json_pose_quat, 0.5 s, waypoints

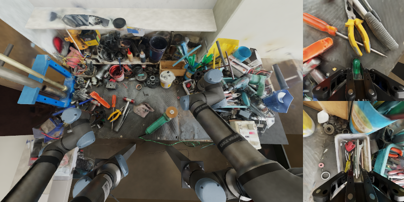R 591 -361 57, 13 -14 -98, 29 -94 18, 20. L 349 367 18, 0 0 -100, -88 -48 0, 26. Camera 290 -16 786, 28 1 -96, 2 -100 0
{"right": {"position": [0.591, -0.361, 0.057], "rotation": [0.082, 0.983, 0.155, 0.055], "gripper": 0.020}, "left": {"position": [0.349, 0.367, 0.018], "rotation": [0.001, 0.860, -0.511, 0.000], "gripper": 0.026}}

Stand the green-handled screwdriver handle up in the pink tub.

{"right": {"position": [0.582, -0.351, 0.105], "rotation": [0.078, 0.981, 0.169, 0.054]}, "left": {"position": [0.361, 0.344, 0.082], "rotation": [0.066, 0.853, -0.507, 0.109], "gripper": 0.000}}
